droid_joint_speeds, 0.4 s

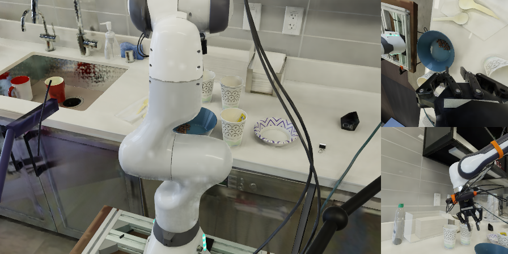R joints 12 11 3 -109 -7 101 92, 504 106 138, -29 -18 -94, 91 25 -33, 41. Camera -589 -246 790, 76 27 -58, 33 -94 -1

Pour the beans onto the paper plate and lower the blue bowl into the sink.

[-0.01, 0.07, 0.00, -0.03, 0.07, 0.04, -0.01, 0.54]
